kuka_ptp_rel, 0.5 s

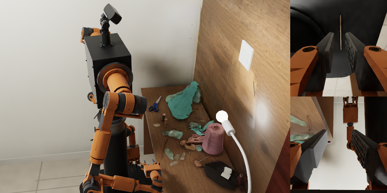R joints 69 -74 -76 -87 81 85 71, 152 -202 89, 15 85 -50, -99 17 0, 38. L joints -73 -105 132 -50 17 41 -137, 135 56 -246, -1 -23 -97, 100 -7 0, 17. Torso joints 61. Base. Camera -232 -1332 1359, 25 79 -56, 95 -30 0

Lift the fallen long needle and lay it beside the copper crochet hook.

R: PTP_REL {A1 0.02, A2 0.00, A3 0.02, A4 0.12, A5 0.00, A6 0.04, A7 -0.06}
R: GRIP(40.3)
L: PTP_REL {A1 -0.11, A2 0.05, A3 -0.03, A4 0.49, A5 -0.02, A6 -0.27, A7 0.00}
L: GRIP(16.2)
SET_torso({t1 -30.9})
